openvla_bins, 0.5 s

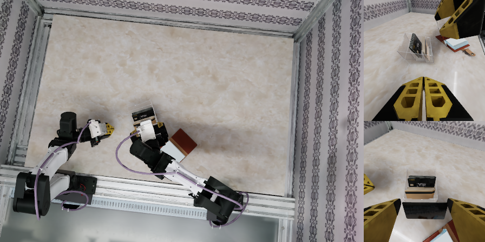R -135 29 1355, -21 -65 73, 95 -30 1, 84. L -288 35 1394, 85 -17 50, 29 94 -18, 0. Camera 1451, 0 -18 -98

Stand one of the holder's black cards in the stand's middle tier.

128 127 127 128 128 128 225 128 128 128 128 128 128 0
